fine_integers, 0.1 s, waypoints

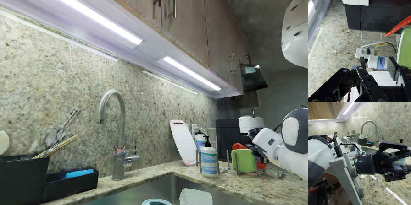R 473 -302 165, 54 -83 13, 2 -15 -99, 40. Camera 401 425 200, 66 -72 22, -74 -67 3
47274,-30176,16496,-5877,17530,-20452,4033

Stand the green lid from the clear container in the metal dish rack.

46959,-30115,16788,-5851,17775,-20505,4025
